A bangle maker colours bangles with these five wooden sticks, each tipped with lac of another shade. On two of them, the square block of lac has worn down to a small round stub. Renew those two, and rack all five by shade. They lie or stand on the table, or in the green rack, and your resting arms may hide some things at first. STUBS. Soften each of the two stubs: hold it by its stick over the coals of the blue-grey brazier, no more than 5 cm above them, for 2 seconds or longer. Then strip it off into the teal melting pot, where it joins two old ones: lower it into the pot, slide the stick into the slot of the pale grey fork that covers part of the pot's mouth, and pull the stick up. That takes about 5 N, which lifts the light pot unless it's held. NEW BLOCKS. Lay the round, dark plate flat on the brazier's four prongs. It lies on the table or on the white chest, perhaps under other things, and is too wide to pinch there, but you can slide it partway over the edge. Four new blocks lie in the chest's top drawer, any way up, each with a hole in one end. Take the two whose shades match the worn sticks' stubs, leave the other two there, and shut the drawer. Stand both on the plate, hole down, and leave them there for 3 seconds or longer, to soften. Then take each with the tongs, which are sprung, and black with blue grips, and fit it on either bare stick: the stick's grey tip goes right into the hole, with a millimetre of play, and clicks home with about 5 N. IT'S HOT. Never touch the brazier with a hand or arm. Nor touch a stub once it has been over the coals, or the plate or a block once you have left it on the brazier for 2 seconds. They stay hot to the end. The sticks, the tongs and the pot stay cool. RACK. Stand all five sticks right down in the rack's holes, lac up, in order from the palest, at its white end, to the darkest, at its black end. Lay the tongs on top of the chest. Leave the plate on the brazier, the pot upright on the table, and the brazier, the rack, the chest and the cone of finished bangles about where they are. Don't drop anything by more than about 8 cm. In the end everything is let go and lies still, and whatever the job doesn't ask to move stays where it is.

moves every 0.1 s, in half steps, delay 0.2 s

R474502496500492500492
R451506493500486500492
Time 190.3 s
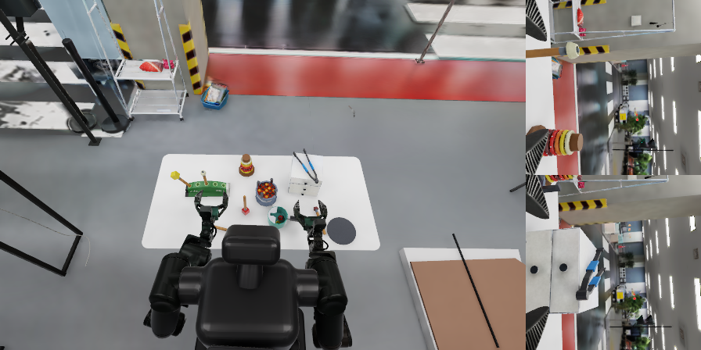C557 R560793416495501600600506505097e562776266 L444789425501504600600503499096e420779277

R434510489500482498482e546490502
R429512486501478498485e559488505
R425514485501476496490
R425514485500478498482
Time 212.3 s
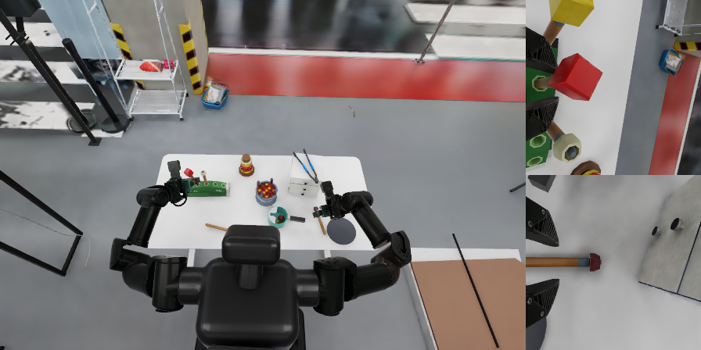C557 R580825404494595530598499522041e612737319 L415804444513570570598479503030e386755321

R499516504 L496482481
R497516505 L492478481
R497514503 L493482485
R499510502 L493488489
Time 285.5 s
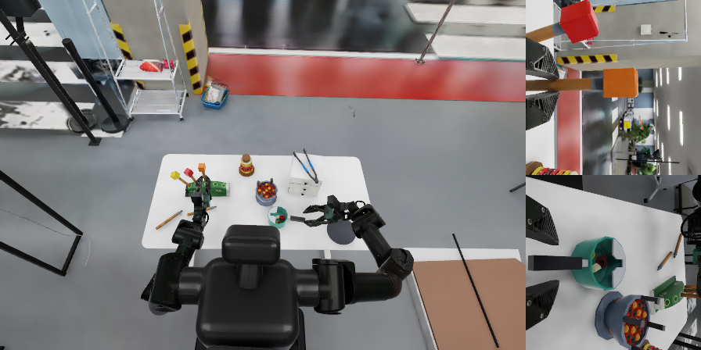C557 R554814395419557513516500599045e613743308 L429799446497507600600500503014e412778298

Le489496505
hold
hold
hold
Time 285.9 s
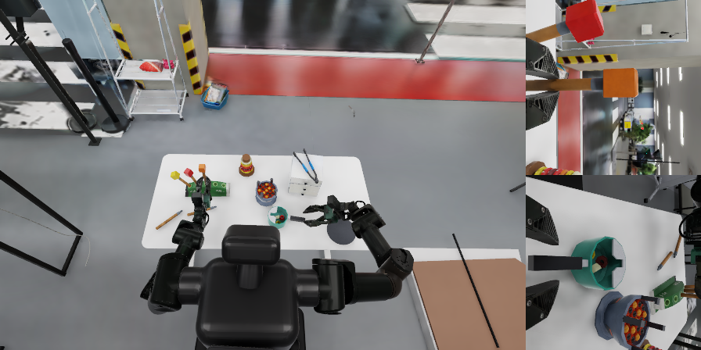C557 R554814395419557513516500599045e613743308 L429800446497507600600500503014e412778299

L500514500500500500507
L500524500
L502520500
L502514500
L502514500
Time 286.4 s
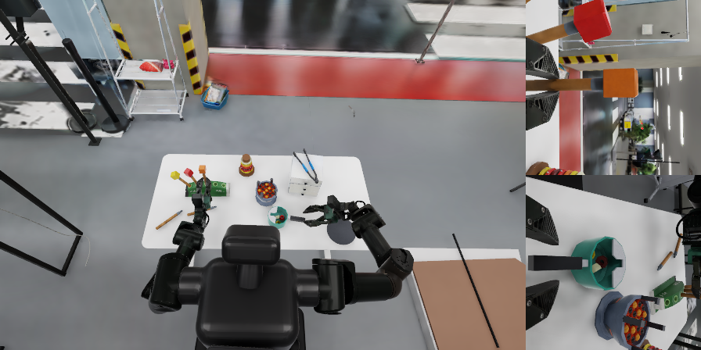C557 R554814395419557513516500599045e613743308 L429803446497507600600500503014e412778299

L502518500
L502514500
L502512501e494496510
L500514500e492496510
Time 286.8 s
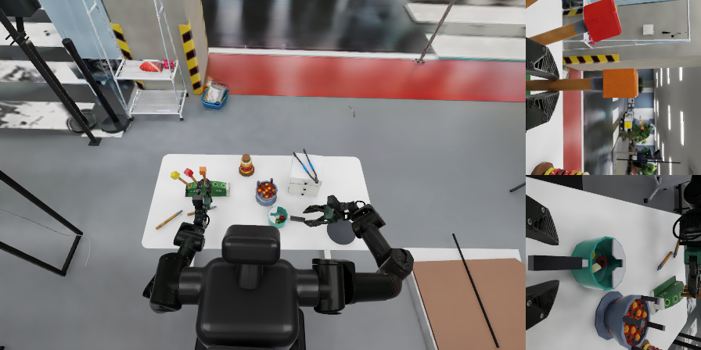C557 R554814395419557513516500599045e613743308 L429806446496507600600500504014e413778300

L502516500
L502510500
hold
hold
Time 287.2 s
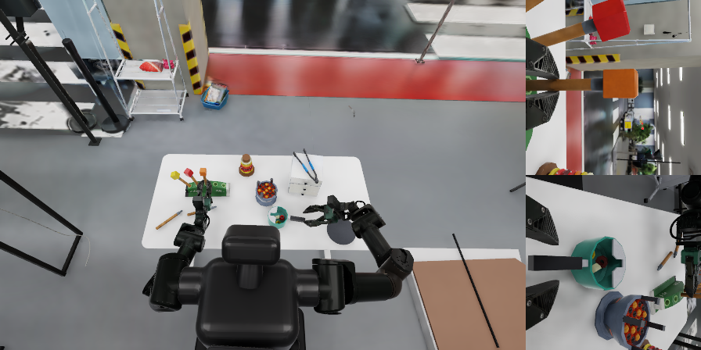C557 R554814395419557513516500599045e613743308 L429808446496507600600500503014e413778301

hold
L502500500500500500518
L502500500500500500518
L500500500500500500514
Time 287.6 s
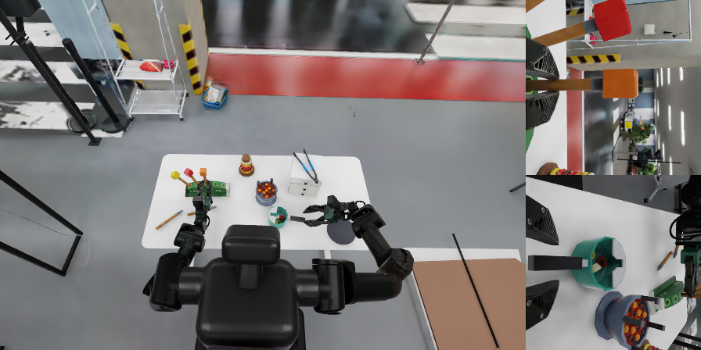C557 R554814395419557513516500599045e613743308 L429809446497507600600500503015e413778301

L498500500500500500506
hold
hold
hold
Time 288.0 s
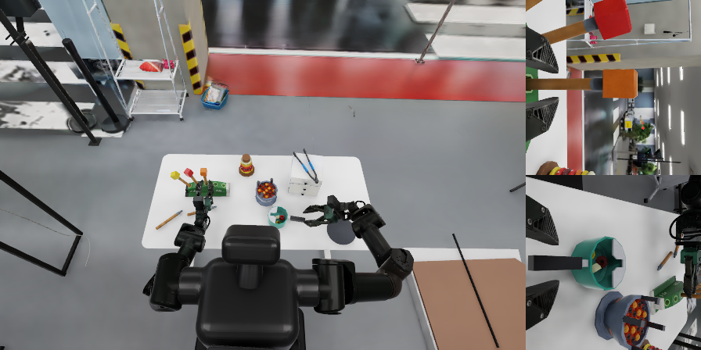C557 R554814395419557513516500599045e613743308 L429809446497507600600500503031e413778301

hold
L499498486
L500498471
L500500455
L502500446
L501500452
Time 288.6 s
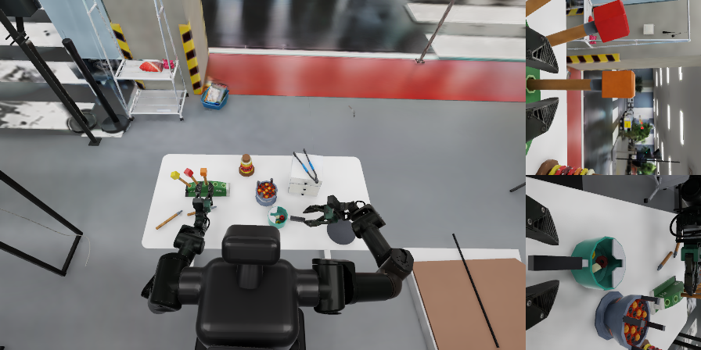C557 R554814395419557513516500599045e613743308 L429808442497506600600500503031e412778298

L501502461
L484500477495502495500
L468498487491504488500
L446490496488504482505
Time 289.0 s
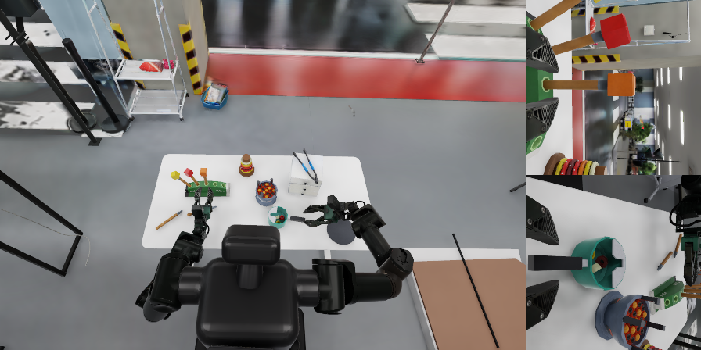C557 R554814395419557513516500599045e613743308 L429808434497508600600499503031e408776290

L434492499484506477505
L426486501484506477507
L424486499483506479505
L430484498483506481505
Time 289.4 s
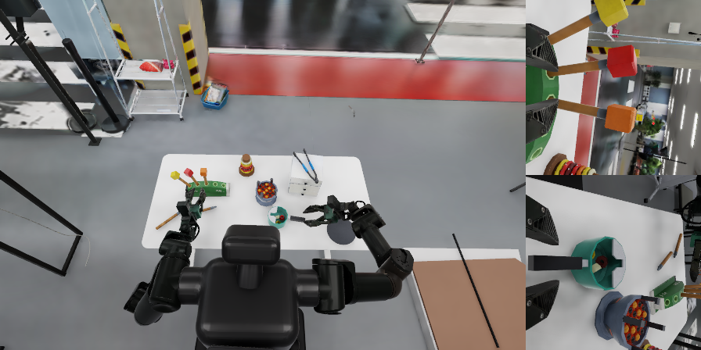C557 R554814395419557513516500599045e613743308 L419808433504518598599483500035e400772287

L440484497486506483500
L452486499489504486500
L461490499491502490500
L471492499492504492500
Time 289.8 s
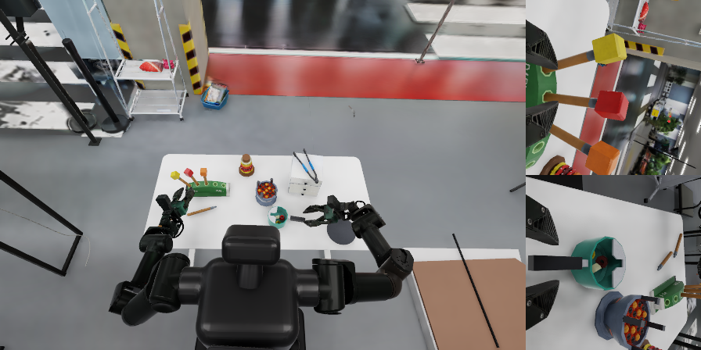C557 R554814395419557513516500599045e613743308 L406806433512529595595468498040e391766287

L473498498492502494500
L475498500495502495500
L483498498495502495500
L485498499
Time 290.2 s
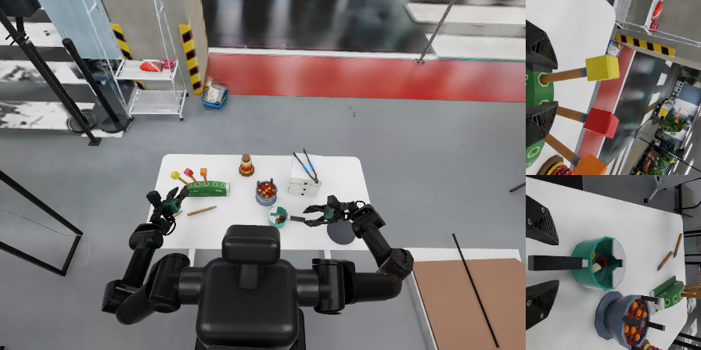C557 R554814395419557513516500599045e613743308 L401804432516533593592462498041e386763288

L487498499497500497500
L487500499494502493500
L484498500495502495500
L486496501
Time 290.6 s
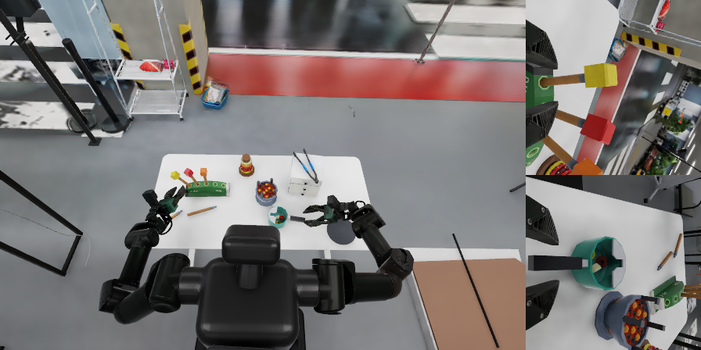C557 R554814395419557513516500599045e613743308 L399804432518535592591458498041e385761288

L494500499
hold
hold
hold
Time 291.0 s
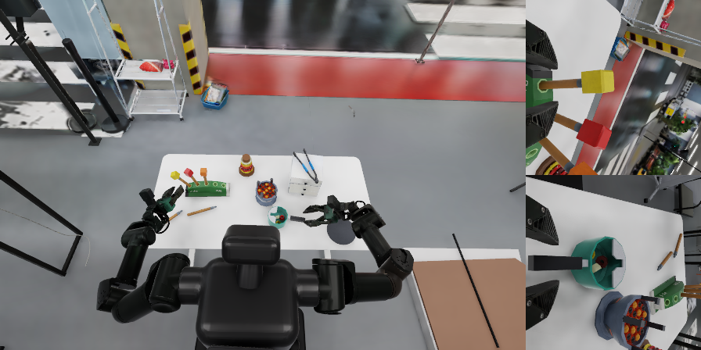C557 R554814395419557513516500599045e613743308 L397803432519536591590457498041e384760289

L501506514
L505512530500500498500
L509514541499500496500
L509514539
L507508531
L507508523
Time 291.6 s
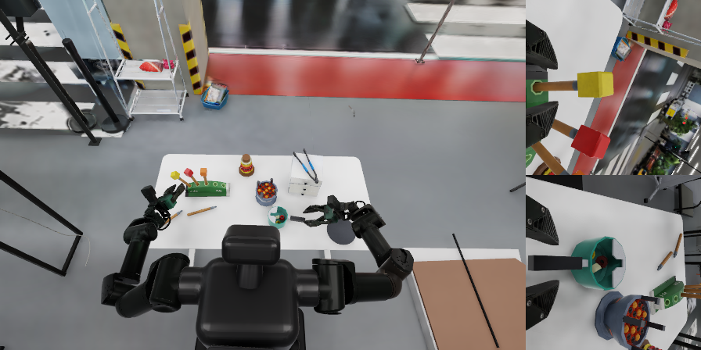C557 R554814395419557513516500599045e613743308 L397806438519536591590456499041e385762294

L507508521
L506508519
L507504511
L506504509
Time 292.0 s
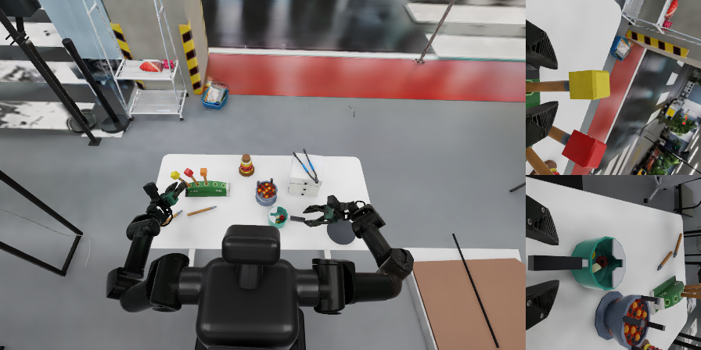C557 R554814395419557513516500599045e613743308 L398807443519536591590456499041e387763299

L505506511
L505506513
L507506513
L506504509
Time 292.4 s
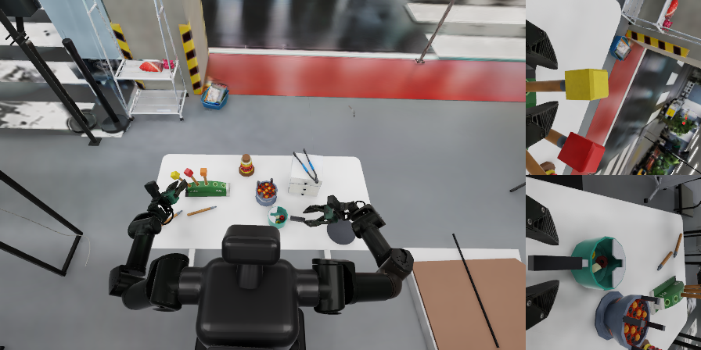C557 R554814395419557513516500599045e613743308 L398808445519536591590456499041e388764302

L505502505500500498469
L502502501500500498469
L502502500500500498476
L502500500500500500491
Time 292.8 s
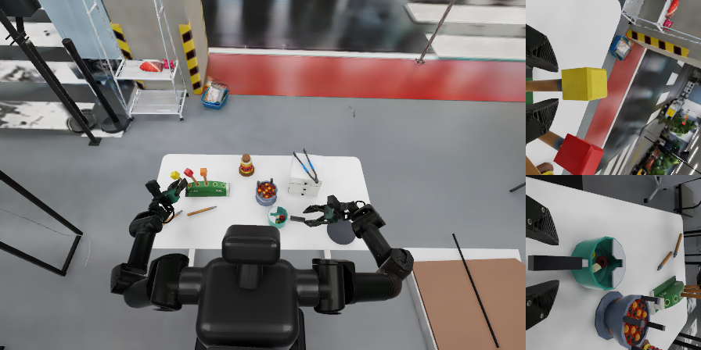C557 R554814395419557513516500599045e613743308 L399809446519536591589455499026e389764303

hold
hold
hold
L502500500500500500506
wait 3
L496488501
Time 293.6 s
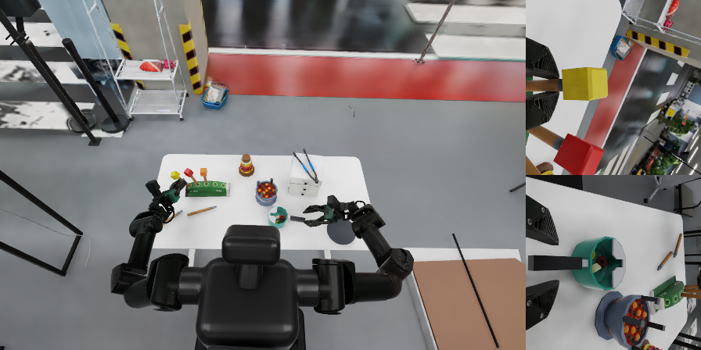C557 R554814395419557513516500599045e613743308 L399809446519536591589455499014e389764303

L490474500
L484462502
L480454503
L482458502502500500490
L482458502
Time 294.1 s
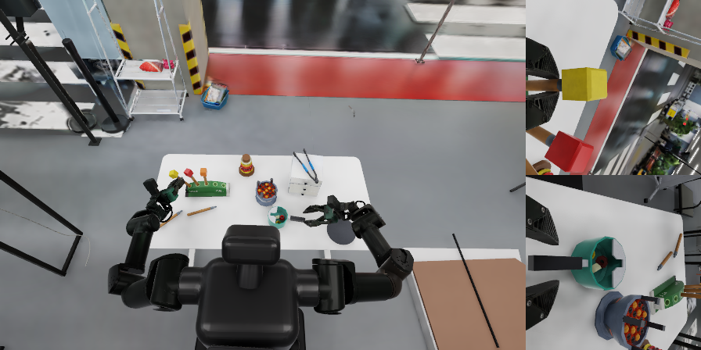C557 R554814395419557513516500599045e613743308 L397805446520537591589455499014e387762303

L482462502
L482466502
L502470483499498513490
L523468466499498523490
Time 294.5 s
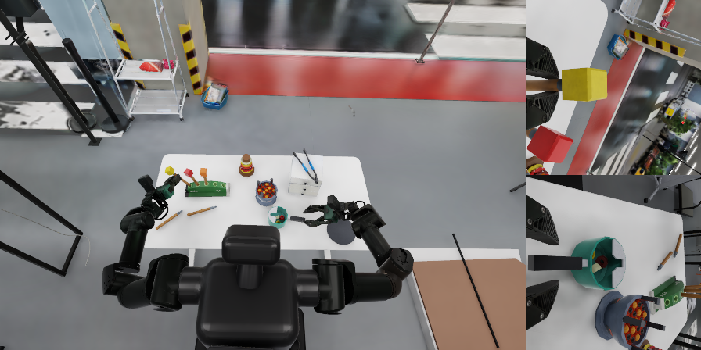C557 R554814395419557513516500599045e613743308 L394798446520536591589454499014e384760302

L550478458500502525490
L558490456499500523490
L563492455499500523490
L541494472499502513490
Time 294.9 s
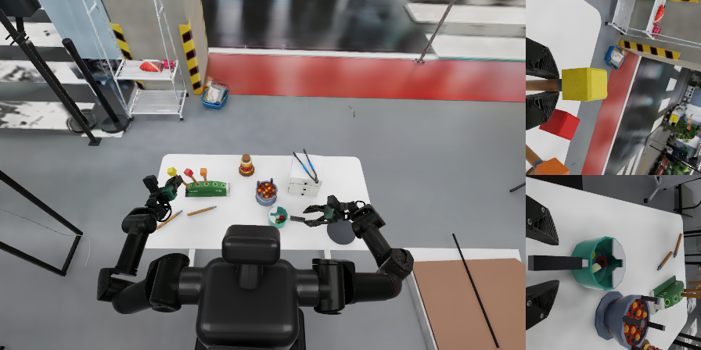C557 R554814395419557513516500599045e613743308 L399793440512540591595468501014e382759296

L548496485498504511490
L555496489500500516490
L579490486502502516490
L554494492500502508490
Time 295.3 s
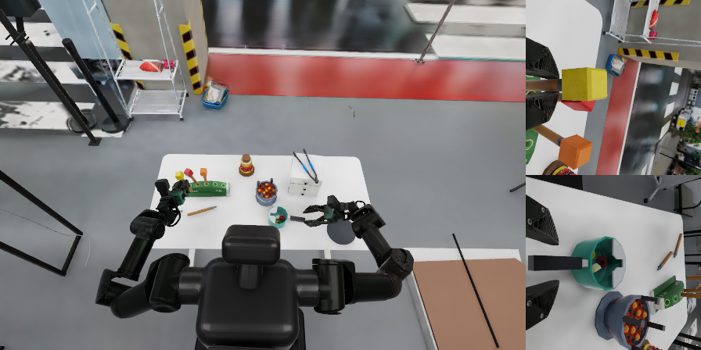C557 R554814395419557513516500599045e613743308 L408792434507542591598480502014e382759293

L551492500500502508490
L559490505501500514490
L581486506503504514490
L554488504502502508490
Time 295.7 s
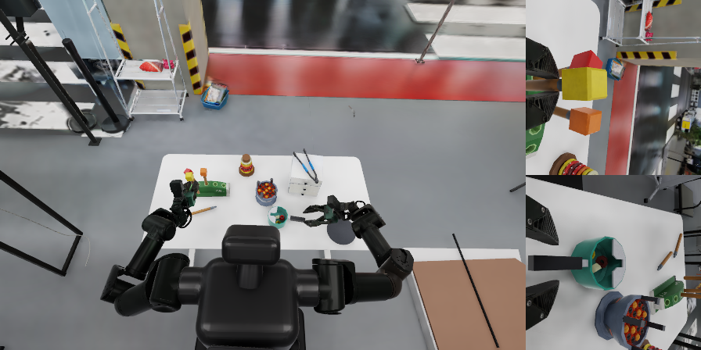C557 R554814395419557513516500599045e613743308 L419792433502543590599490502014e385762296

L552488513502502508490
L558486521501500514490
L573484524502500516490
L547486518502502510490
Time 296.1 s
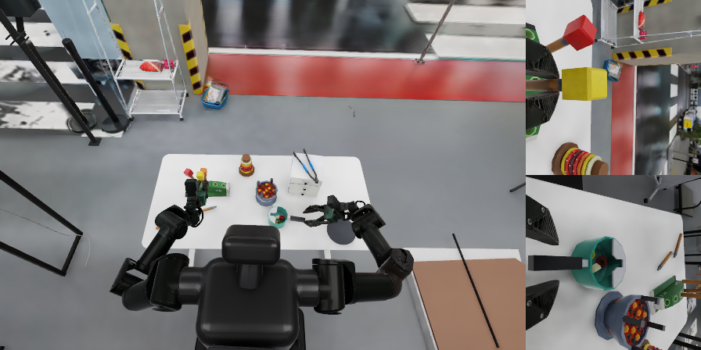C557 R554814395419557513516500599045e613743308 L431790434499543591600498502014e390765302

L538490530501500512490
L531492544500496518490
L542488548501500514490
L527490535500500510490
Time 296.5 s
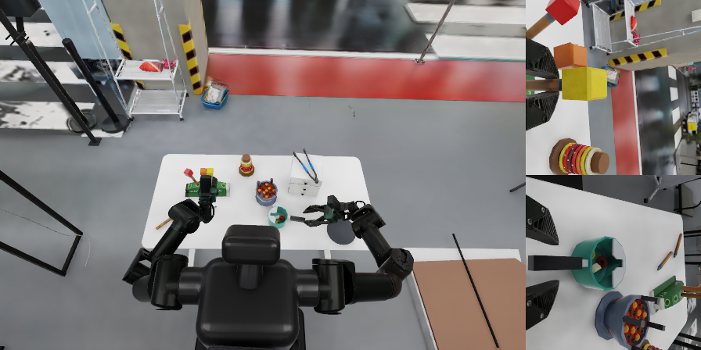C557 R554814395419557513516500599045e613743308 L440789439494542591600509503014e397768311

L517494529500498510490
L513498528500498510490
L512500524498498511490
L503506514499498506490
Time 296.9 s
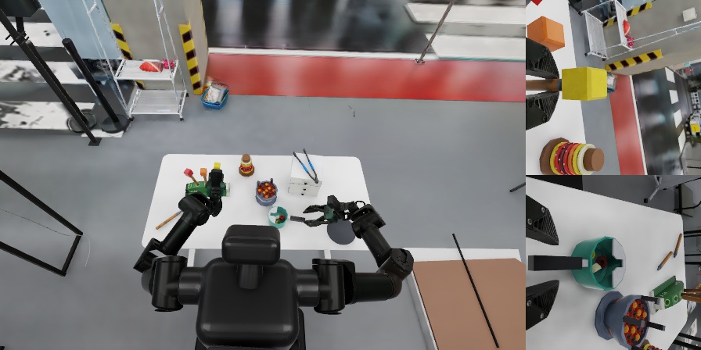C557 R554814395419557513516500599045e613743308 L446788445490541591598518503014e403768320

L499510506
L494516501
L494516499
L494516499
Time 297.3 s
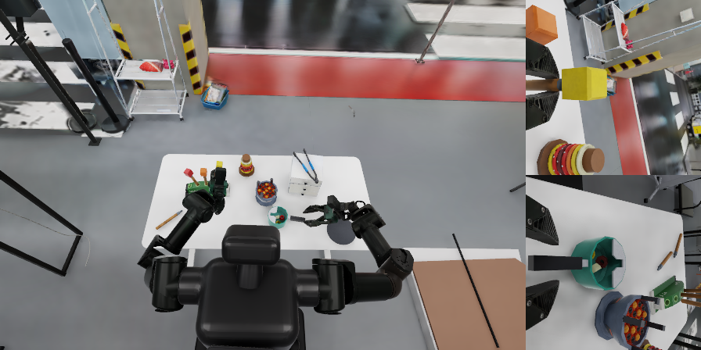C557 R554814395419557513516500599045e613743308 L447789448488541590598521504014e406768323

L494516499
L494512499
L494504501
L495500503
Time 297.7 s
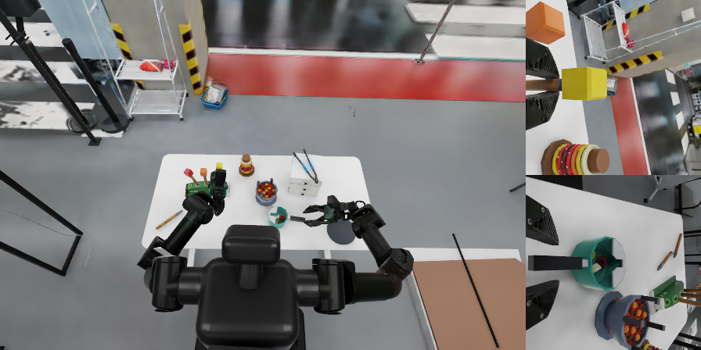C557 R554814395419557513516500599045e613743308 L447792447488541590598521504014e406769322

L495500503
L496500501
L496500501
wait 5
L498502500
L496504501496498499490
L496510501
L497510503
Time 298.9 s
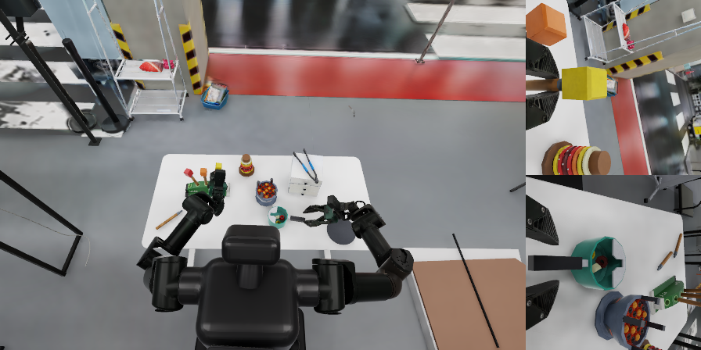C557 R554814395419557513516500599045e613743308 L446793447487542590598521504014e405768322

L500512500
L501516498
L500516498
L500514498
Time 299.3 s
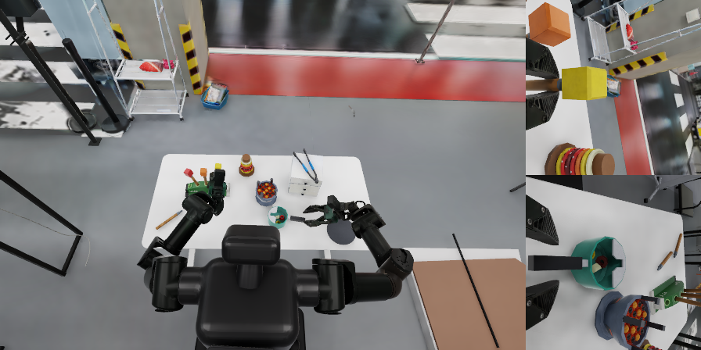C557 R554814395419557513516500599045e613743308 L445794448487542590598521505014e406769322

L500510498
L500504498
hold
hold
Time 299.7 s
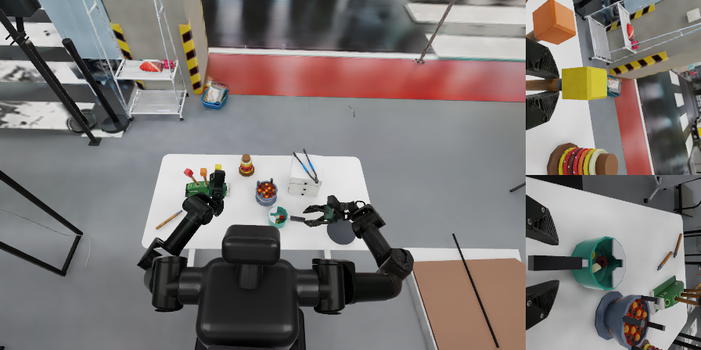C557 R554814395419557513516500599045e613743308 L445796448487543589598521505014e406769322

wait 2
L500512498500502500507
L496522499
L496520499
L496518499
L498516500
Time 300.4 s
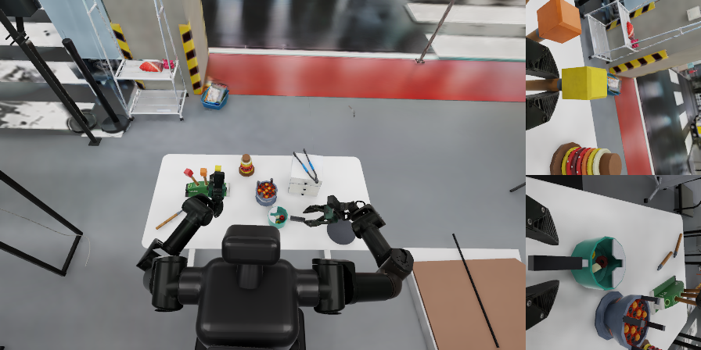C557 R554814395419557513516500599045e613743308 L444798448488543590598521504014e405769321

L496518499
L498514499
L498514499
L498516499
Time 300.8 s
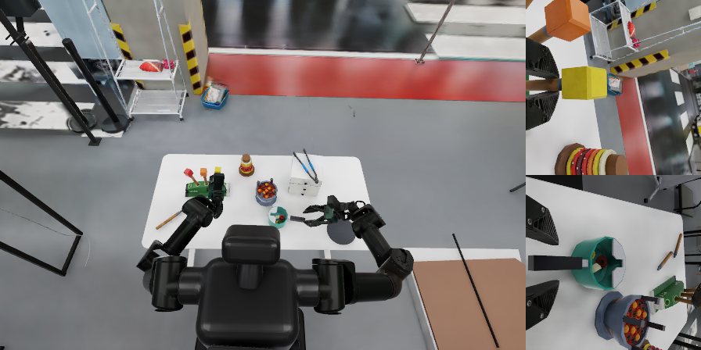C557 R554814395419557513516500599045e613743308 L444801448488543590598521504014e405769320

L496516501
L498510500
L500504500
hold
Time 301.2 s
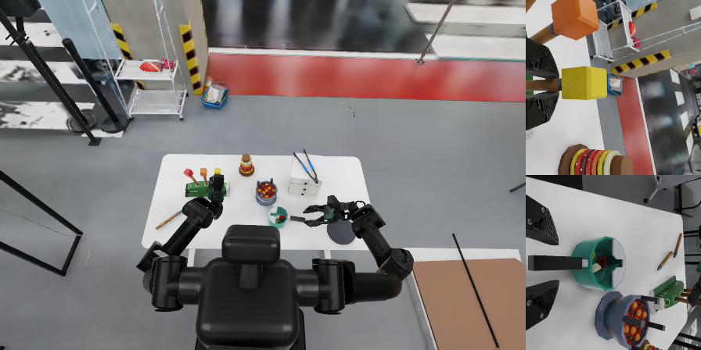C557 R554814395419557513516500599045e613742308 L443804448488543590598521504014e405770319

hold
R511502504497504495500 L500502500500500500518
R522506507493508489500 L500502500500500500518
R536508514490514484508 L503496485500500500514
R545510518487520478508 L504488472500500500506
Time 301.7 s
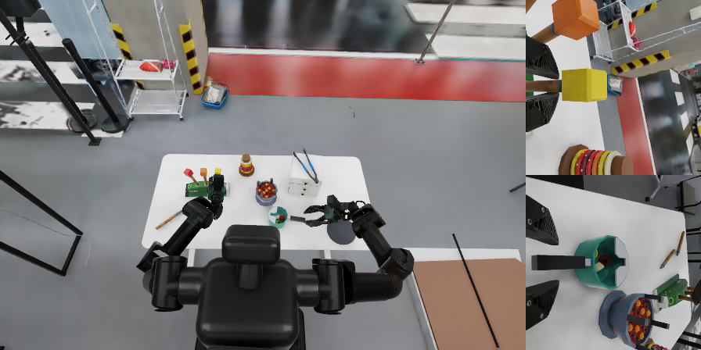C557 R556815396421560513518502598045e613742308 L443804448487543590598521504021e405770319

R552512519484522477511 L505480460
R551512517486522476507 L506474455
R551512517486524476508 L507478459
R549512515486524476506 L505482468
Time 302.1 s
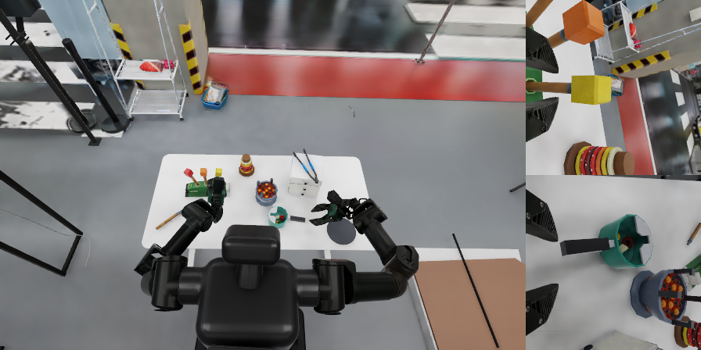C557 R566818399433573517534508594054e616737309 L444802442487543589598521504031e403770316

R549510515488524476509 L500490484
R548510513488522476507 L499496496
R550510511488524476508
R545508510489524478505
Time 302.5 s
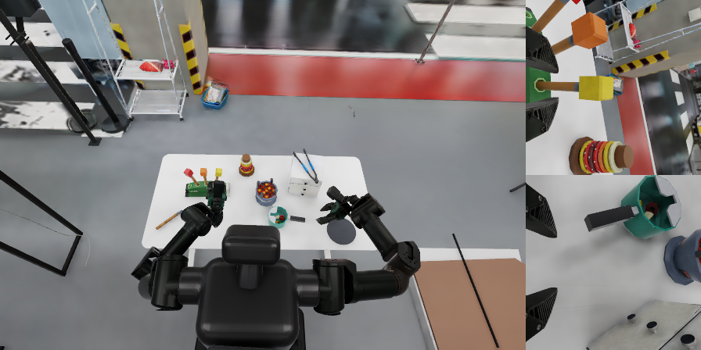C557 R577822402451585520552510585063e616735310 L445799436488543590598521504031e402770313

R524502505495512487500
R520502506495512489500
R530508503493518485500
R524506507495516487500
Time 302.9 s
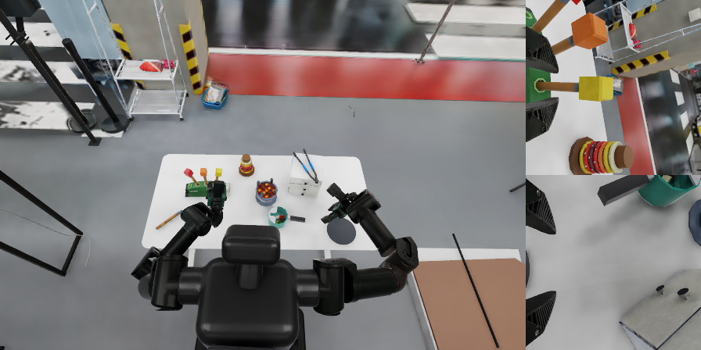C557 R586824403466592519565508576069e615735313 L445799436487543590598521504031e402770313

R519504504495512489500
R517506502495510489500
R513504503498510490500
R511504502498508492500
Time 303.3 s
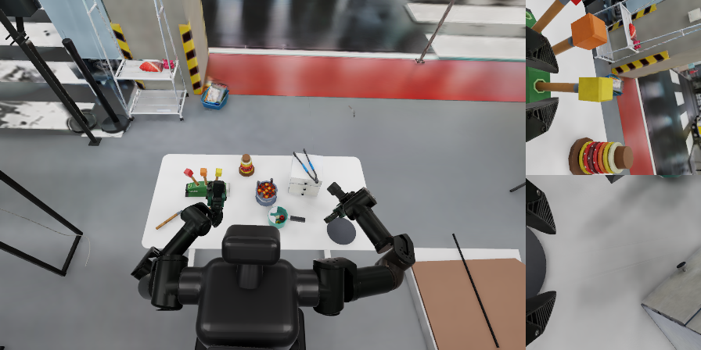C557 R591825403477596518573505568069e614736316 L445799436487543590598521504031e401770313

R509502502499506494500
R509504504498508492500
R511506502496510493500
R506504501497506495500
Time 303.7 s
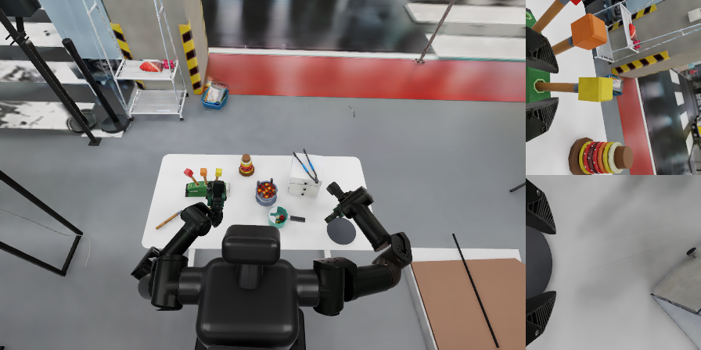C557 R594827403484597517578501563069e612737318 L445799436487543590598521504031e401770313

R505500503
R502500501
hold
hold
